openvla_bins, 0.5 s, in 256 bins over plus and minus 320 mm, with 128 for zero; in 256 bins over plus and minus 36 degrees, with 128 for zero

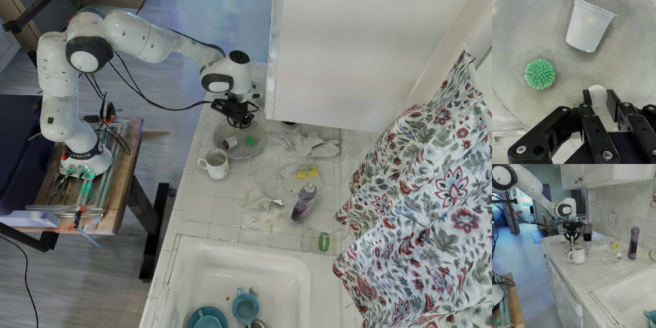R -30 -165 1348, -2 55 84, -85 -45 28, 24. Camera 1308, 0 -53 -84

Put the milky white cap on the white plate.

128 132 134 129 128 129 0
